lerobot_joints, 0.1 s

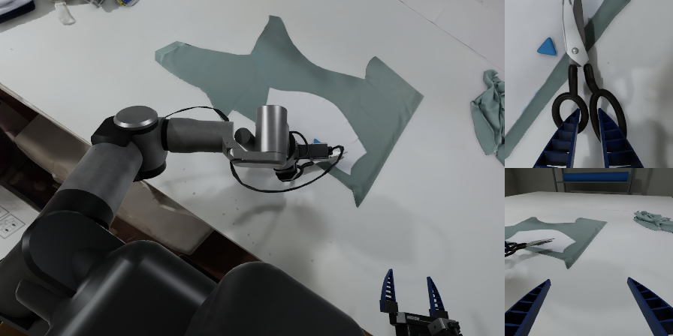R joints 31 -39 -31 -106 57 -45 9, 342 -413 153, 89 37 -26, 38 -92 0, 102. L joints -56 28 -46 -89 -131 -74 -96, 456 -22 47, 29 -35 -89, -77 -63 0, 25. Camera 113 88 877, 31 -3 -95, 54 -82 20
{"right_j1.pos": 31.1, "right_j2.pos": -39.0, "right_j3.pos": -31.0, "right_j4.pos": -106.3, "right_j5.pos": 56.5, "right_j6.pos": -45.1, "right_j7.pos": 9.5, "right_grip.pos": 100, "left_j1.pos": -56.3, "left_j2.pos": 28.1, "left_j3.pos": -46.0, "left_j4.pos": -88.8, "left_j5.pos": -131.3, "left_j6.pos": -74.3, "left_j7.pos": -96.5, "left_grip.pos": 24}

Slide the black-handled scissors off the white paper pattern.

{"right_j1.pos": 31.1, "right_j2.pos": -39.0, "right_j3.pos": -31.0, "right_j4.pos": -106.3, "right_j5.pos": 56.5, "right_j6.pos": -45.1, "right_j7.pos": 9.5, "right_grip.pos": 100, "left_j1.pos": -55.5, "left_j2.pos": 25.0, "left_j3.pos": -49.1, "left_j4.pos": -94.4, "left_j5.pos": -134.9, "left_j6.pos": -76.7, "left_j7.pos": -101.7, "left_grip.pos": 0}
